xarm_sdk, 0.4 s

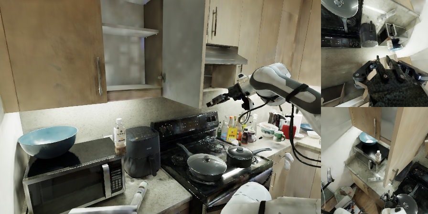R 346 -173 600, 75 40 -52, -39 91 14, 30. Camera -261 488 780, 84 -50 -22, -51 -86 0
arm.set_servo_cartesian([346.3, -172.9, 599.5, 164.9, 57.3, -169.8])
arm.set_gripper_position(287)

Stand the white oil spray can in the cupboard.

arm.set_servo_cartesian([352.9, -127.1, 452.4, 163.1, 41.5, -187.1])
arm.set_gripper_position(412)
